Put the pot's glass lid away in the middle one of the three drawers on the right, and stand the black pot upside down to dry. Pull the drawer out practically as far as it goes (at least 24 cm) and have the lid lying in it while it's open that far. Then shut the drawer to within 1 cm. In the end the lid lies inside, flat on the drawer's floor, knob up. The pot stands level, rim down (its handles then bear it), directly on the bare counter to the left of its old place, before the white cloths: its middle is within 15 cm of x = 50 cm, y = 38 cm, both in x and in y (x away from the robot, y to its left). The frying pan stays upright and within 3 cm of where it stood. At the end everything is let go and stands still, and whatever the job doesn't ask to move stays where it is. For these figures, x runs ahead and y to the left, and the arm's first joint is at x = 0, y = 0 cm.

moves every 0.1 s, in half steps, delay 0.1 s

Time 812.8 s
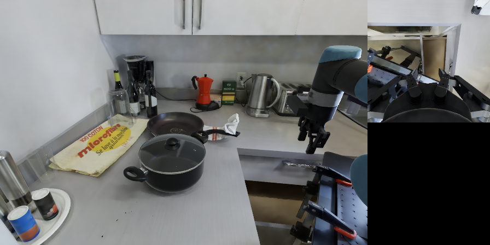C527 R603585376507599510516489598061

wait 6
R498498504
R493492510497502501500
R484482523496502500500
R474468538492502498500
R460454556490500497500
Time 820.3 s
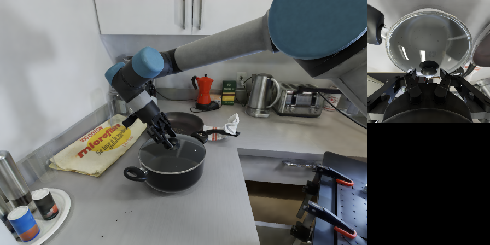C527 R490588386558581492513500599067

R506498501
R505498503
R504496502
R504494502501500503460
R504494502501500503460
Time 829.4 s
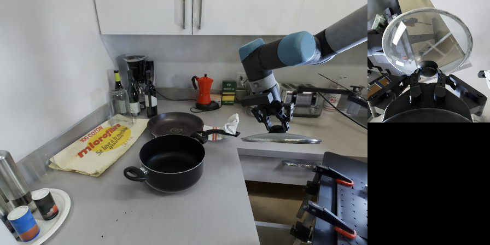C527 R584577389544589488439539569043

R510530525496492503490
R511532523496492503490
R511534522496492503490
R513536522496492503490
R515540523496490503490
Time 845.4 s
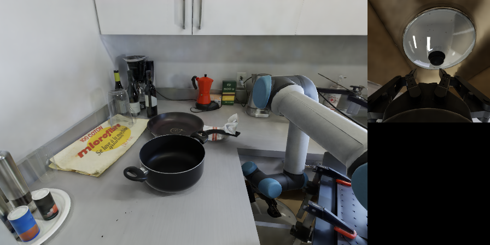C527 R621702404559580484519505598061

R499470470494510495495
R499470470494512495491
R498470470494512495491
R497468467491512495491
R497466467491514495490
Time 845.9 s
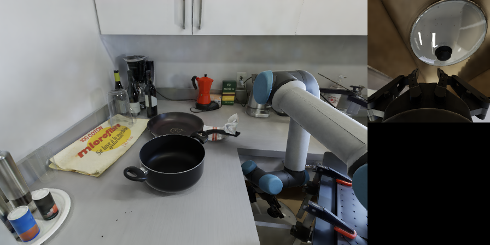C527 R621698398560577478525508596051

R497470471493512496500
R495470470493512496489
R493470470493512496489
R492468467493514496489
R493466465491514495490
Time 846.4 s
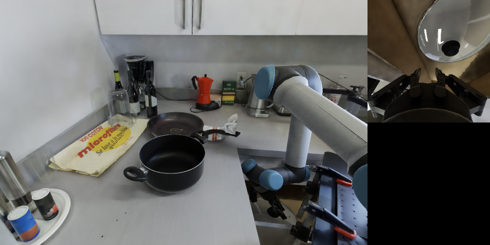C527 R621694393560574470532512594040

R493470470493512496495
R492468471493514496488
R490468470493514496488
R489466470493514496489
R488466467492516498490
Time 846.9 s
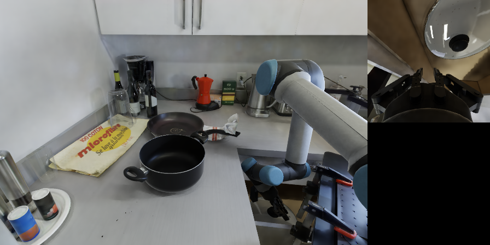C527 R621689387559571463539515591030

R489468472492514498494
R487468473494514499490
R485468472495514497490
R483466471495516497490
R481466470493516496490
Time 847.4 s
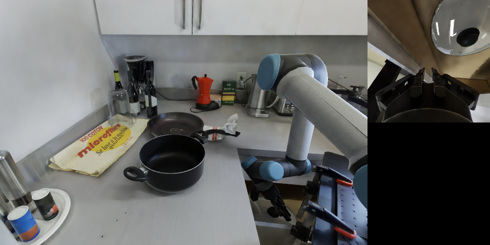C527 R619685382557569455546519587019

R481470475495514497495
R480470474494514499493
R477470475496516500493
R473470473495518502493
R472470472495518502490
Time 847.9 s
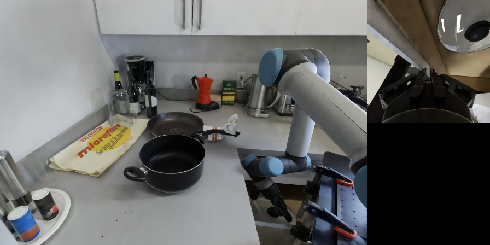C527 R617681377554567448553521582010

R474474476496516503500
R472476475496516503500
R471478474496516503500
R468480470498518504500
R466480469498518504500
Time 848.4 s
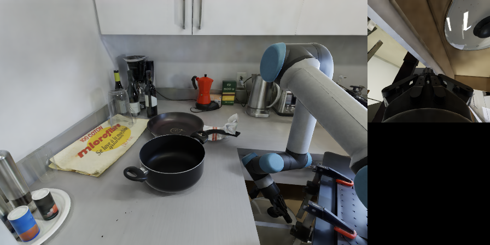C527 R613678373548566442559524577002

R471482474499516502500
R469488473499516502498
R469492473501516503498
R465496471501516503498
R464500470501516503498
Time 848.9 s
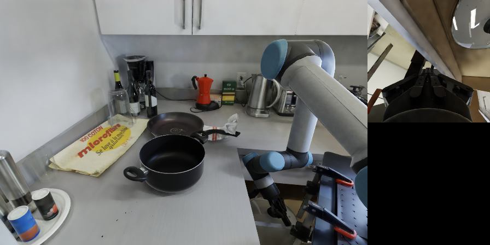C527 R608676368542566437566525571002

R468500475501514503498
R469506477503512504498
R472510479503510504498
R474514480504508505498
R476516481503508504498
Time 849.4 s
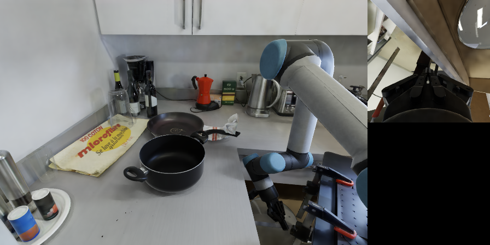C527 R604677364537567435570526566002

R479516480503506504498
R480516481504506502498
R482514482504506502498
R485512486
R488512489501502503499
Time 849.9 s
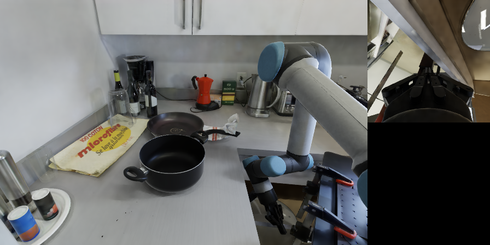C527 R601679361533568435572526564002

R489512490
R490514493499500506499
R492514494
R491514495499498506499
R493512496
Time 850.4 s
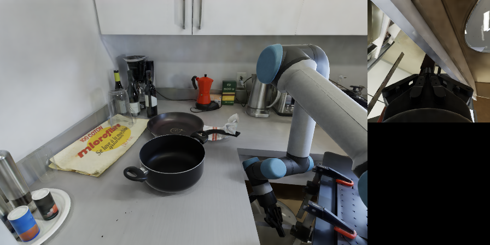C527 R600681360532569435572527564002

R493512496
R495510497498498504499
R495510497
R494510499498498504499
R494508499
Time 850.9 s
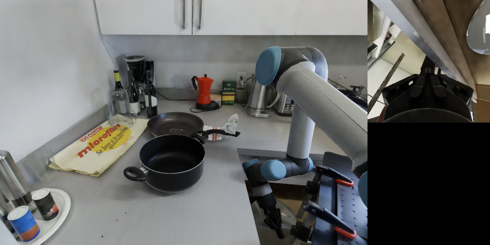C527 R599682359531569435571529564002

R494508499500498504499
R494508499
R495508497
R495508497500498504499
R495508497
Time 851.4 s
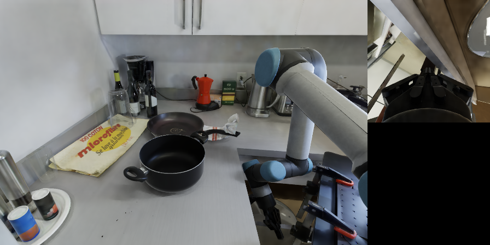C527 R598683359530570435570530565002

R495508497
R495508497
R496506498
R496504498
R498504499
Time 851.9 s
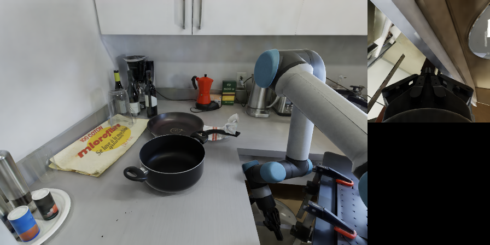C527 R598684359530570435569531565002

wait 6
R500500513
R503500524504500502499
R504500536
R505500543508500502499
R506500541506500501499
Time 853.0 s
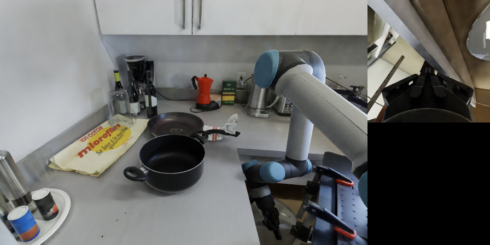C527 R598685360529570435569531566002

R506498546509502500499
R506500550512502499499
R506500555512502499499
R509500558513500500499
R508498551512500499499
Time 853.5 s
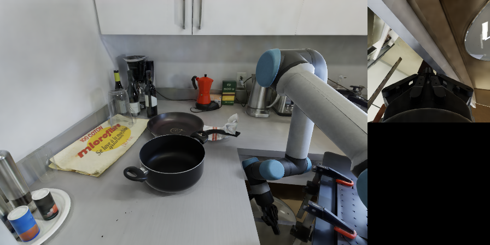C527 R598685366529573438569529566002

R507498553514500498499
R507498553516500499499
R507498557517500497499
R508498560520500497499
R507498553517500497499
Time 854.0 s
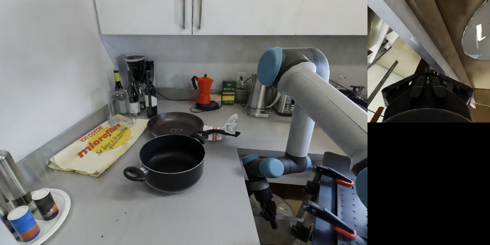C527 R599686372529576443569525568002

R506498555520500497499
R508498556521500497499
R507498557524500497499
R508498560525500495499
R507496553522500496499
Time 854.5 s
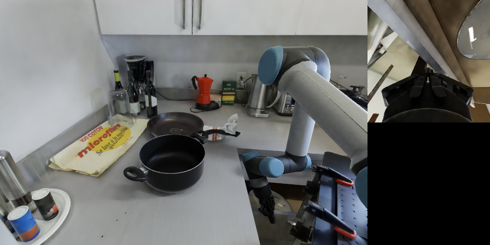C527 R600686379531581450569517570002

R507496553522500496499
R507496553521500497499
R506496555523498498499
R507494557524498497499
R506494550521498497499
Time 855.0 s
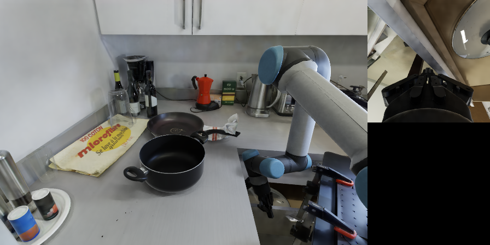C527 R601687386532585459569508572002

R508494551521498497499
R507494553521498497499
R506494555521498497499
R507494557523498498499
R507494548521498499499
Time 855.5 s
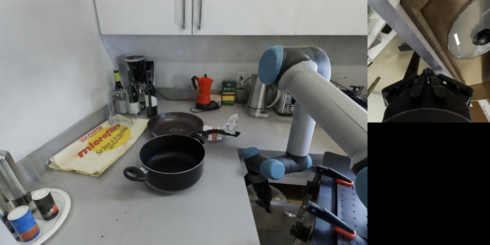C527 R602687393534589469568500574002

R507496548521496499499
R509496549521494497499
R509498549521492497499
R509498552523492498499
R509498545519494498499
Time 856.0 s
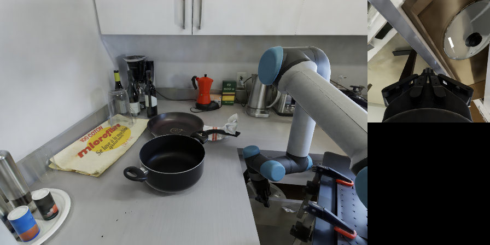C527 R602686400535591479566492575002

R509498545523492498499
R509498545527492496499
R509498549530492495499
R508498547530492495499
R507498548532492494499
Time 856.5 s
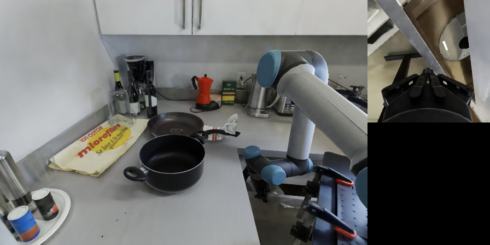C527 R603687407537593493563481576002

R509496549534494495499
R508496551537494494499
R507496544531496496499
R507496544532498494499
R508496542532500494499
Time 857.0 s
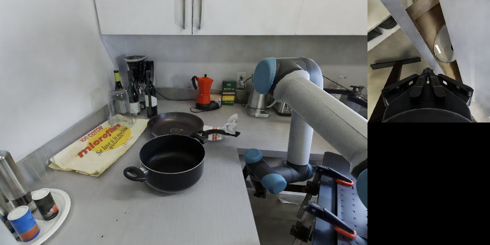C527 R604686414539592510559467573002

R507496544532500494499
R508496542532500494499
R506496532524500497499
R506496532524502497499
R505496530526504497499
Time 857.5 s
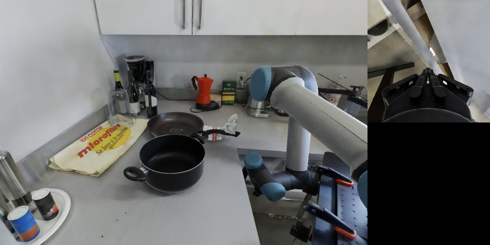C527 R605686419541588524558455568002

R505498530526504497499
R505496530529506497499
R504496527526504497499
R505496525524506497499
R504496522523506498499
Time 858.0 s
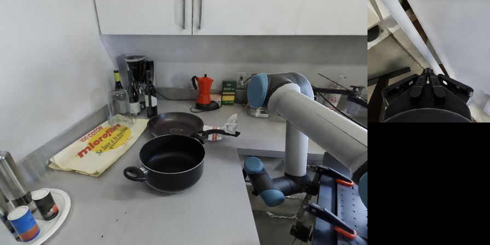C527 R606686423543584534558446560002

R505496521522506500499
R503496520521506499499
R504496518521506499499
R503496517518504500499
R503496515516504499499
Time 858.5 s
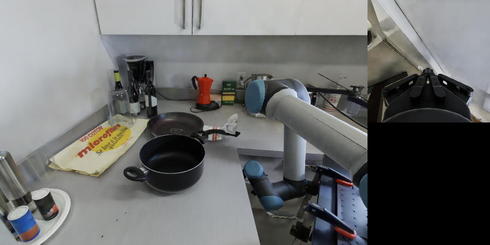C527 R606686426544580542560439553002

R503496513513504500499
R503496513512504499499
R504496511512504499499
R504496511511504501499
R504496511511504501499
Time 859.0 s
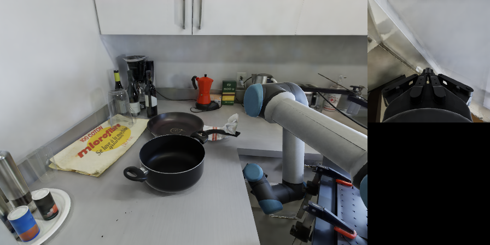C527 R606686428545577546560436548002

R504496511511504501499
R503496513511504501499
R503496513512504499499
R503496513512504499499
R503496513512504499499
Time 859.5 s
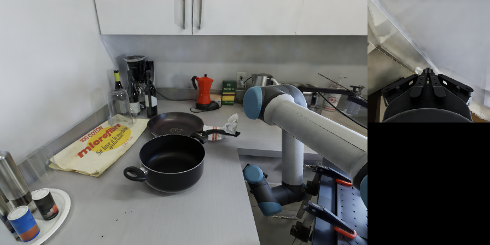C527 R606686429545575549561434543002

R504496511512502499499
R504496511509502500499
R503496508506502501499
R502498505
R503498504
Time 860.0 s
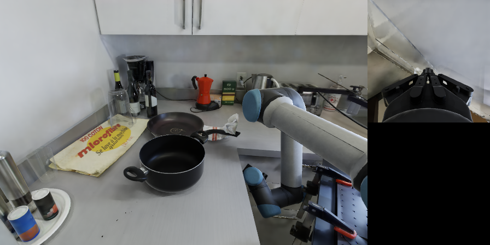C527 R606686430546572552562432540002

R503498504
R503498504
R503498504
R503498504
R503498504
R503498504
R503498504
R503498504
R503498504
R503498504
R502502492489500499499
R501506480478498500499
R500508478475496501499
R499506470466492501499
R498506463459490502499
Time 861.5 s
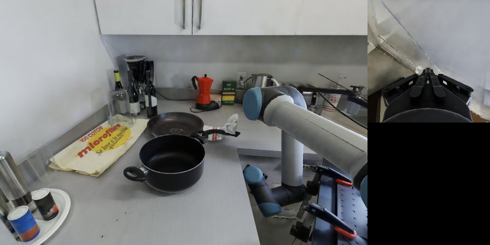C527 R606687428545575547562435545002

R498504468462490501499
R498500463457486501499
R498496461453482501499
R499492470462486501499
R498486468462484499499
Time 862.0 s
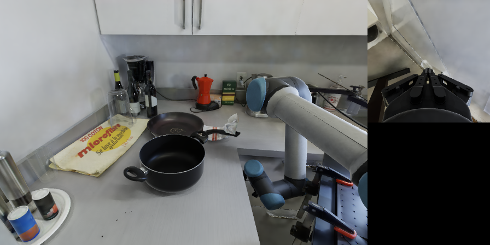C527 R606689422542584533558447562002

R498478468461484498499
R500476469463484497499
R501470467463484497499
R501468467463484497499
R500466464464484495499
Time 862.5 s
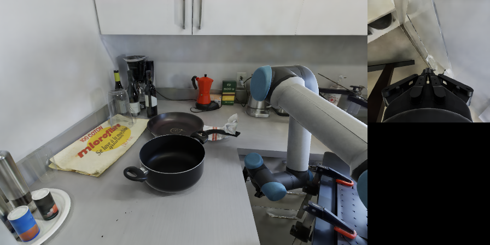C527 R605687417541589519552460576002

R502470470471486496499
R502468470471486496514
R503468468473486495510
R504466466471486494510
R504466466471486494510
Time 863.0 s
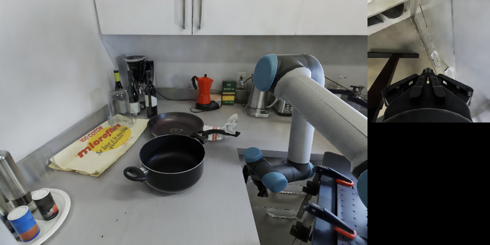C527 R606683411542590507544473585005

R502464465471484494511
R503464463471484494506
R503464463471484494507
R503464463471486494507
R503464463471486494511
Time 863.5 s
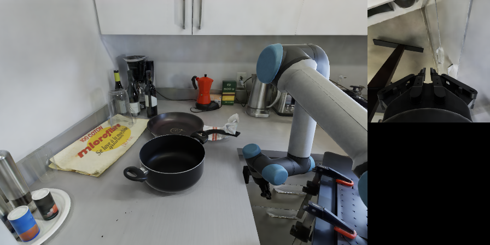C527 R606679406545589497537485592017

R503462463470486494506
R504462462470484494506
R504468471475486496507
R504476479483490498500
R502482487489494499500
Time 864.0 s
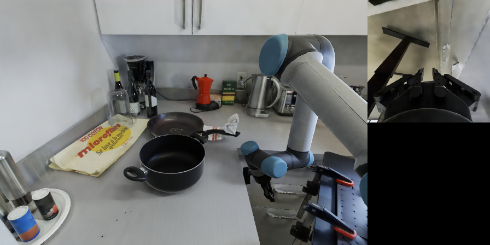C527 R606674400548587487529499596026

R500488496
R501490498
R499492502
R501494503
R501494503
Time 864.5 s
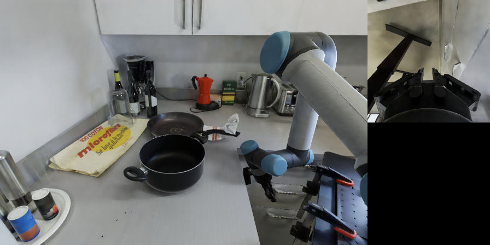C527 R607673399548586484527502596026

R501496503
hold
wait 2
R500496500
R498480504501500503500
R495454506501500507500
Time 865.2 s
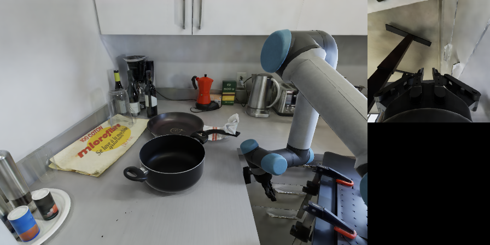C527 R607672399548586484527502596026

R488422510501500512500
R486390511503498517500
R481360506503498521500
R480336499504496527500
R480318486504496531500
